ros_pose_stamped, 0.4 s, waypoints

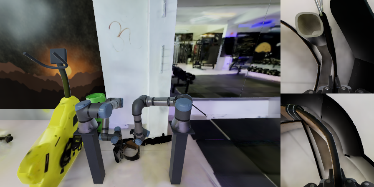R 384 29 110, 19 14 -97, 78 -63 6, 13. L 308 220 80, 0 -3 -100, -1 100 -3, 7. Camera -740 -78 1212, 94 2 -34, 2 -100 -2
right_pose: {position: {x: 0.3844, y: 0.0293, z: 0.1100}, orientation: {x: -0.895, y: -0.430, z: -0.114, w: 0.021}}
right_gripper: {position: 0.0127}
left_pose: {position: {x: 0.3085, y: 0.2202, z: 0.0799}, orientation: {x: 0.007, y: -1.000, z: 0.014, w: 0.000}}
left_gripper: {position: 0.0069}

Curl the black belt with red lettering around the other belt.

right_pose: {position: {x: 0.3849, y: 0.0315, z: 0.1089}, orientation: {x: -0.892, y: -0.439, z: -0.108, w: 0.020}}
right_gripper: {position: 0.0002}
left_pose: {position: {x: 0.3174, y: 0.2268, z: 0.0809}, orientation: {x: 0.004, y: -1.000, z: 0.014, w: -0.001}}
left_gripper: {position: 0.0000}
